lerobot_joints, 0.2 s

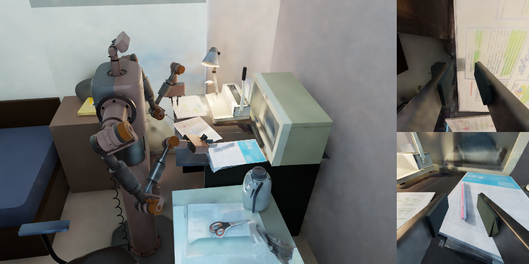R joints 114 -87 -142 -104 -22 58 43, 460 -6 86, 89 33 -31, 35 -94 0, 40. L joints -104 -92 64 -127 13 139 -63, 285 561 41, -2 1 -100, 99 13 -2, 29. Camera 198 -1307 1071, 11 82 -56, 99 -14 0
{"right_j1.pos": 114.4, "right_j2.pos": -87.0, "right_j3.pos": -142.2, "right_j4.pos": -103.9, "right_j5.pos": -22.0, "right_j6.pos": 57.7, "right_j7.pos": 42.7, "right_grip.pos": 51, "left_j1.pos": -104.4, "left_j2.pos": -91.7, "left_j3.pos": 64.0, "left_j4.pos": -126.6, "left_j5.pos": 13.0, "left_j6.pos": 139.1, "left_j7.pos": -62.8, "left_grip.pos": 37}

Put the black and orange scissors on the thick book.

{"right_j1.pos": 114.4, "right_j2.pos": -87.0, "right_j3.pos": -142.2, "right_j4.pos": -103.9, "right_j5.pos": -22.0, "right_j6.pos": 57.7, "right_j7.pos": 42.7, "right_grip.pos": 51, "left_j1.pos": -110.1, "left_j2.pos": -92.7, "left_j3.pos": 69.1, "left_j4.pos": -128.4, "left_j5.pos": 15.5, "left_j6.pos": 143.5, "left_j7.pos": -64.8, "left_grip.pos": 39}
